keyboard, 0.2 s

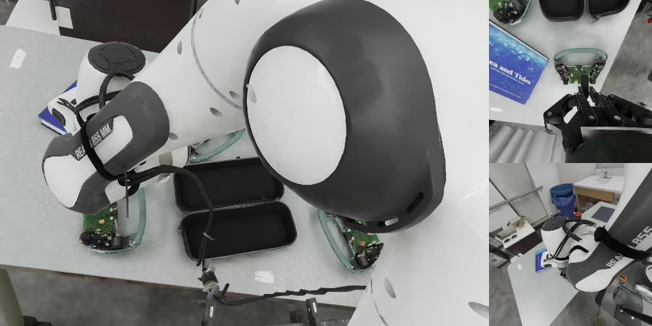R -132 763 414, -15 99 -2, 13 0 -99, 18. Camera 888, 15 82 55, 98 -18 0

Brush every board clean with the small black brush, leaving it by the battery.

> a15 r1 w1 j2 x18
